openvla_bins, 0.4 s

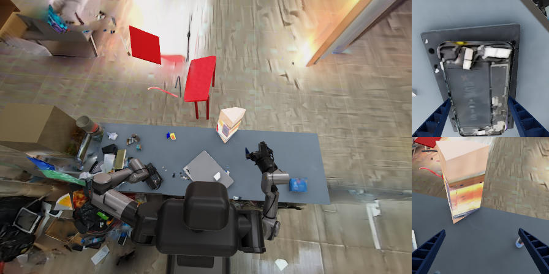R 308 65 1170, -17 -54 83, 98 -20 7, 101. L -412 282 1354, -4 33 94, -80 55 -23, 76. Camera 1395, 0 -38 -92

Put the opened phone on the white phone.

128 128 128 128 128 128 255 128 128 128 128 128 128 238
